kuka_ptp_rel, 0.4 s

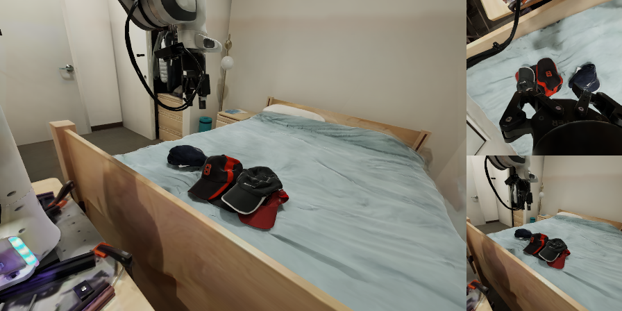R joints -3 -12 4 -132 -8 120 21, 477 -18 342, 0 -14 -99, 25 96 -14, 88. Camera 30 -496 482, 76 50 -42, 60 -79 14

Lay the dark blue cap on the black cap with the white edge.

PTP_REL {A1 1.51, A2 5.58, A3 2.33, A4 2.96, A5 0.28, A6 1.77, A7 7.28}
